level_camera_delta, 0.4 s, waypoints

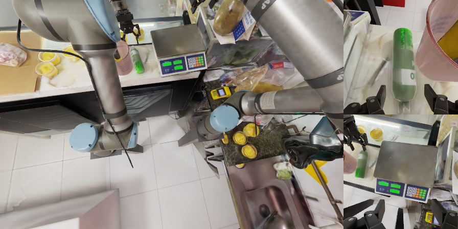R 149 349 570, -14 94 31, 90 -1 43, 81. L -208 660 688, 18 87 -47, -93 0 -36, 69. Camera 751, 7 95 31, 100 -8 0

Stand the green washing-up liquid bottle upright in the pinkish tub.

R502498500501500501499 L506503497501502500500
